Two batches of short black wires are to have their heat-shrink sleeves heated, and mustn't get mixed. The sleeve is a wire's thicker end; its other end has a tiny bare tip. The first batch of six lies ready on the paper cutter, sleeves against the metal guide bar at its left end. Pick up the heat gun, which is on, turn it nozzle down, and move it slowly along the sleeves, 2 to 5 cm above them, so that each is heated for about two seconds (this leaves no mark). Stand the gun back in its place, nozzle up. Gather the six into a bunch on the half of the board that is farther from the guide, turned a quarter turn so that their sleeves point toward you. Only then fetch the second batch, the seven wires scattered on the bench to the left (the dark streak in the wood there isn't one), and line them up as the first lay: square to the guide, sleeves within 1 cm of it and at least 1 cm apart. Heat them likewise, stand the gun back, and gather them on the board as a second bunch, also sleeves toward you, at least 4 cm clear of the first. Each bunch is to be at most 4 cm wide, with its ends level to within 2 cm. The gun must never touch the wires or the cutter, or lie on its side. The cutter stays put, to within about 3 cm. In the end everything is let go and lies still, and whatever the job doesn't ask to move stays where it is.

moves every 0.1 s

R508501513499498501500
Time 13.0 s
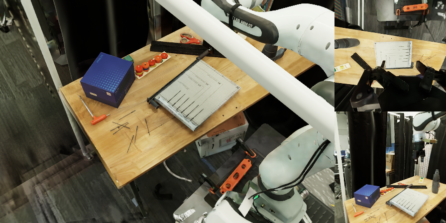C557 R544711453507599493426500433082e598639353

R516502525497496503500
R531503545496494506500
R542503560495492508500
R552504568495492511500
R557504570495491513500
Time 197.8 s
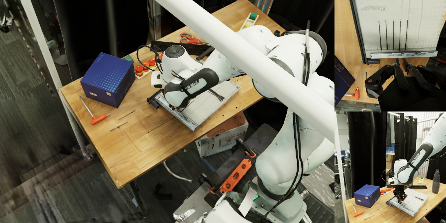C557 R499785439500600502567502426012e571648380

R417498483497507500511
R416506487497507500509
R415511491497507499500
R414513493497507499500
R413513493497508499500
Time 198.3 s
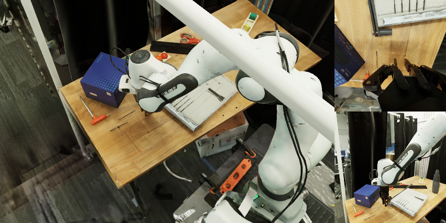C557 R469782431499600502561502421022e560654384

R414517494497508499500
R415522495498508499500
R433536499498507499500
R450550503499506498500
R471554507499505498500
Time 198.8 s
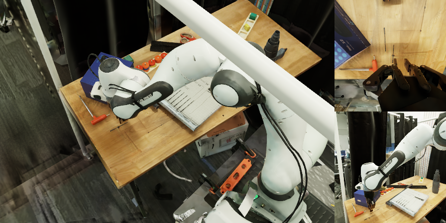C557 R445789426499600501554501416022e545666389

R484553509499504498500
R490543510499503499500
R491534510
R491522508
R492514506
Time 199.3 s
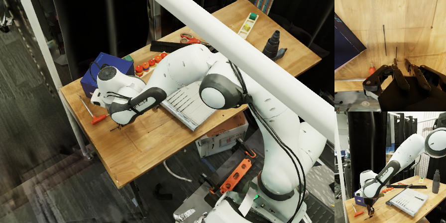C557 R444801427501600499552499415022e540674392

R492509505
R493508505
R494508505
R495509505
R495509504
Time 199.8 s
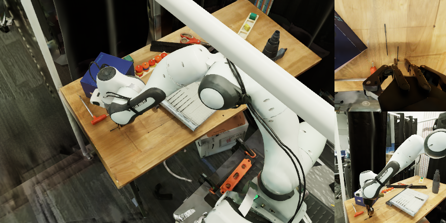C557 R443802428501600500552499414022e539675393

R496507503
R497504502
hold
hold
R501498500
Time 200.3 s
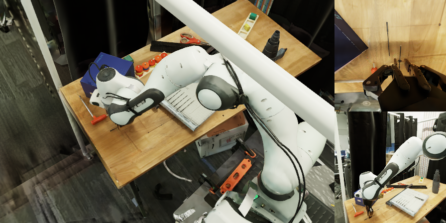C557 R441804428500600500552500414022e538677393

R501498499
R502498499
R502499499
R502499499
R502499499
R502499499
R502499499
R502499499
R502499499
R502499499
R502499499
R502499499
R502499499
R501501500
R500503500
R500505500
R499506501
R499507501
R498507501
R498508501
R497508501
R497509502
R496509502
R496510502
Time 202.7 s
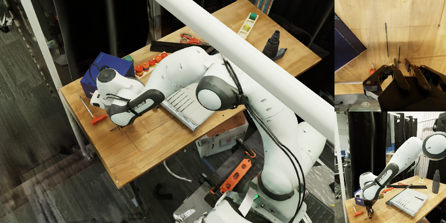C557 R442805428501600500552499415022e538677393

R496511502
R495511502
R495511502
R494511502
R494511502
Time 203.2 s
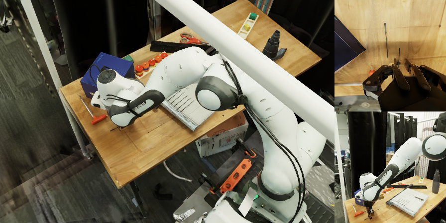C557 R443806428501600499552499415022e537678393

R494510502
R494510502
R494510502
R494510502
R495510502
R496510502
R500500500
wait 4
R500501500
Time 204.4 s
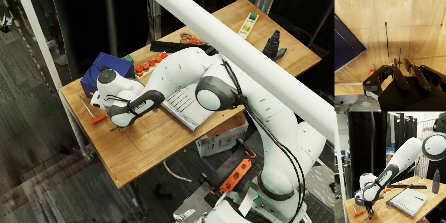C557 R442806428501600500552500415022e537678393

R501501500500500500478
R501501500500500500478
R501501500500500500481
R502500499500500499491
R502499499
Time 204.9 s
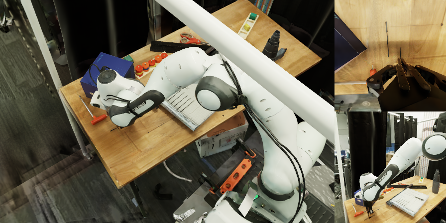C557 R442806428500600500552500415002e537678393

R502499499
R502499499
R502499499
R502499499
R502499499
R502499499
R502496499
R502494499
R502491499
R502488499
R502488499
R502488499
R502488499
R502488499
R503489499
R503491498
R503494498
R502498497
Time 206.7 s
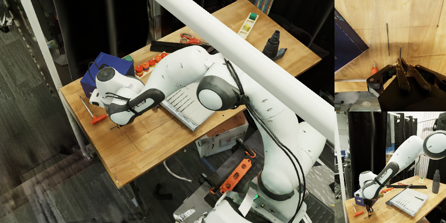C557 R442803429501600501552500415002e538676393

R502501497
R501503498
R501502499
hold
hold
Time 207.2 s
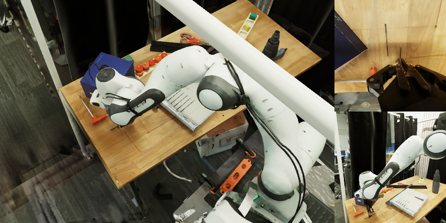C557 R443803428502600500552499415002e538676392

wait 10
R502475500499499501498
R507449501499498502498
R532444507500495501498
R559448511500493499498
R584468513500492498498
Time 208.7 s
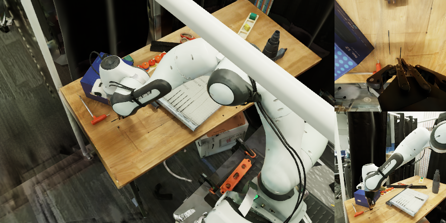C557 R448789432499600500554501416002e546667391

R596485513499491498498
R599495512500491499498
R597499511500491500498
R594499510500491500498
R591496510501490501498
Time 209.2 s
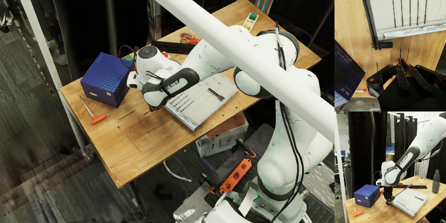C557 R483788439501600499560498420002e563654387

R589494511501490501498
R588494512501490501498
R581493511501491501498
R575494511502491501498
R560497508502492501498
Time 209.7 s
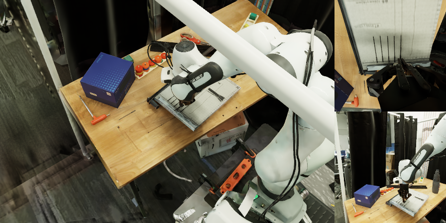C557 R512788444501600498566498425002e575647381

R547501506502494501498
R526508501502495501498
R510513499501496502498
R499514497501496502498
R495513498501497501498
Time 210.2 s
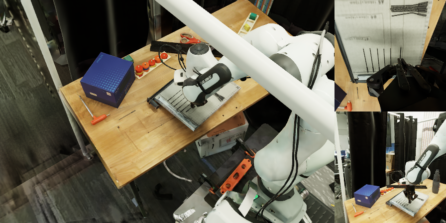C557 R524791444501600499568499427002e578645379

R493512500501497501498
R491511501501497501498
R492509502501497501498
R493507503
R494505504
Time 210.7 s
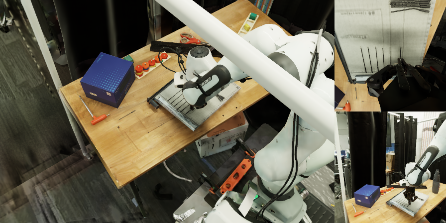C557 R523793443500600499569499427002e578646381

R494504504
R494504504
R495503504
R497503504
R499502505
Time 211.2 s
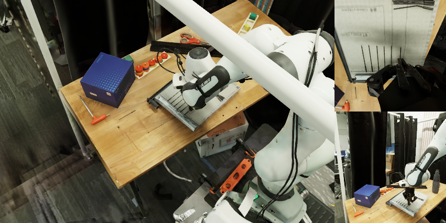C557 R522794443499600500570500428002e577646381

R499500504
R500500503
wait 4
R500499499
R500499498
R500499498
R499499498
R500499498
hold
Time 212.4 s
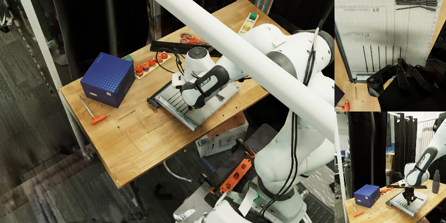C557 R522794444500600500570501429002e577647382

R500499499499500499514
R501499499499500499509
R492484499499511499508
R483470500499522499500
R471468500500537500500
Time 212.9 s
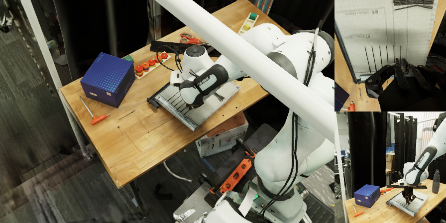C557 R520793445500600500566500424011e576647382

R462471499500547500500
R457481497500554501500
R456491497499556501500
R456497499498558501500
R456502501498558501500
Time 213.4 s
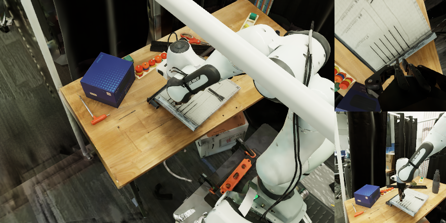C557 R504784445500600502502502400011e572647379

R456505503497558500509
R455506504498558500509
R455505505498558500507
R454505505498558499500
R454504505498558499500
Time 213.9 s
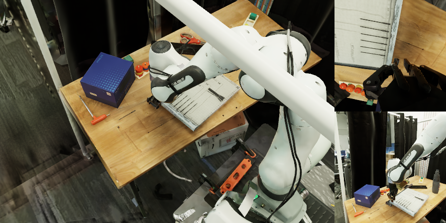C557 R488784445499600501435500424020e564651383

R454504506498558499500
R454505506499558499500
R454505505498558499500
R454506504498558499500
R453506504498558500500
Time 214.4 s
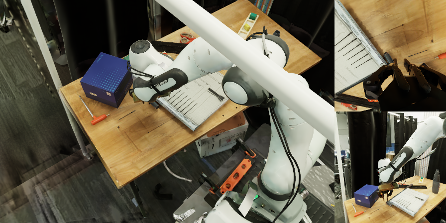C557 R473784447500600502403500478020e555657384

R453511503498558500500
R455517502497558500500
R463528501497558501500
R470538501497559501500
R481543501497556500500
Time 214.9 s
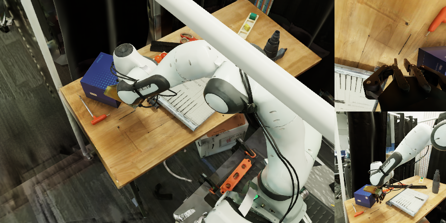C557 R459791447500600502415499553020e543666385

R487544501498553500500
R491537501498538501500
R492531501499524502500
R493519501499514502500
R494510500499509502500
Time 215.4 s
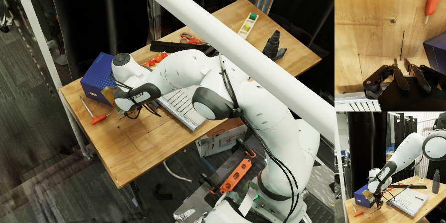C557 R458802447502600501439500579020e536673385

R494504500499506502500
R493502498498505502500
R494502498498504502500
R495503497498504502500
R497503497499503502500
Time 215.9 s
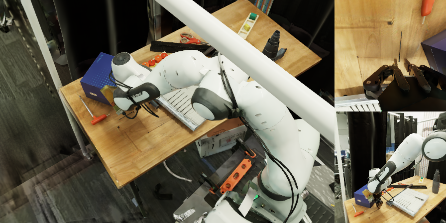C557 R457803447501600501442500582020e535674386

R498503498
R499502499
hold
hold
hold
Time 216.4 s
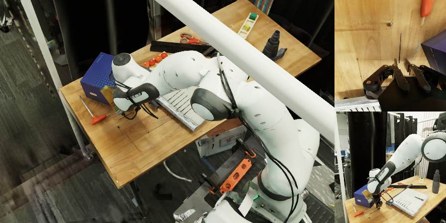C557 R456804447500600500443500582020e535675386

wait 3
R501502499
R502505498
R502506498
R501507498
R501506499
R500505499
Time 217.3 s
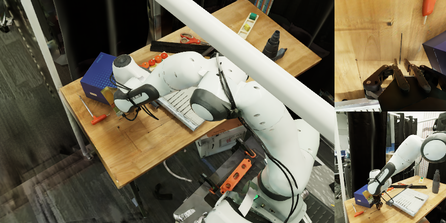C557 R457805447500600501443499582020e535675386

R500504499
R500504499
R500504499
R500504499
R500504499
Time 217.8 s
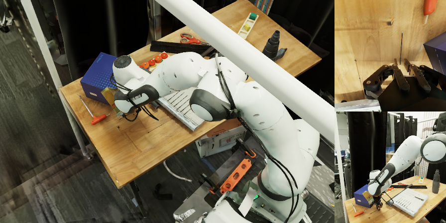C557 R457806447500600501443499582020e534676386

R500505499
R500506499
R500507499
R500508499
R500509499
R500500500
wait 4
R500501500
R500501500500500500480
R500501500500500500480
R500501500500500500483
R501502499500500500492
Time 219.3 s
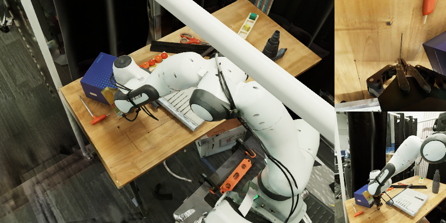C557 R456806447499600501443499582002e534676386

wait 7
R501499499
R501496499
R501493499
R501491499
R501491499
R501491499
R501491499
R501491499
R501491499
R502493498
R503495498
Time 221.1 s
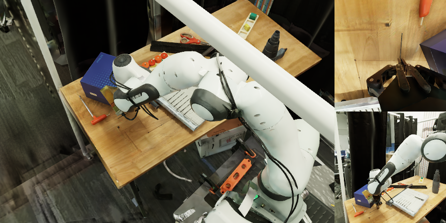C557 R456804448498600501443498582002e535675385

R504498497
R503500498
R502501499
hold
hold
